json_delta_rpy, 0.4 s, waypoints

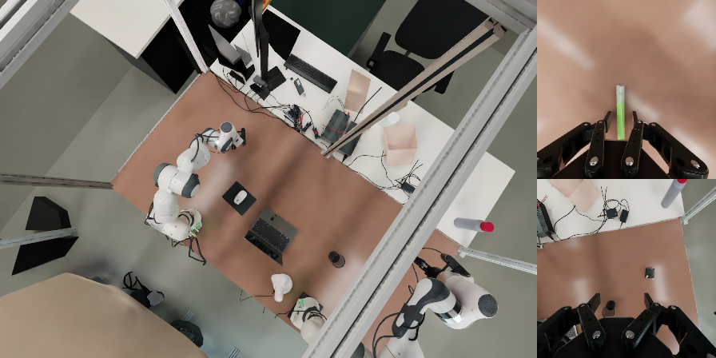R 626 -637 485, 9 -5 -99, -17 -98 3, 87. L 635 607 18, -1 0 -100, -78 -63 1, 43. Camera 455 166 1528, 7 5 -100, 59 -81 0

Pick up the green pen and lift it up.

{"left": {"position": {"x": 2.2, "y": 1.5, "z": -2.6}, "rotation": {"roll": 0.0, "pitch": -0.3, "yaw": 0.1}}}
